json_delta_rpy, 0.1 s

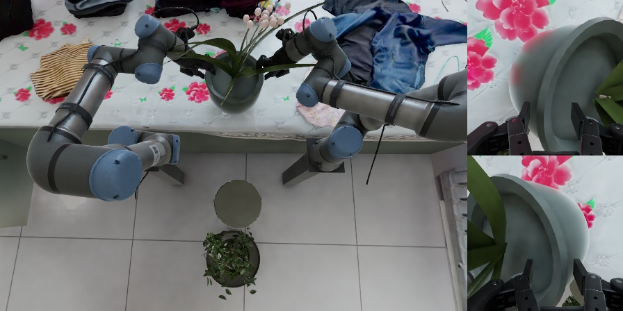R 280 -106 223, 0 55 -84, 0 -84 -55, 50. L 284 107 220, 0 -55 -84, 0 -84 55, 51. Camera -276 8 1126, 24 -1 -97, 0 -100 1

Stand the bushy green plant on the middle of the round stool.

{"right": {"position": {"x": -0.6, "y": -1.8, "z": 3.3}}, "left": {"position": {"x": -1.0, "y": 2.2, "z": 4.9}, "grip": 0.57}}
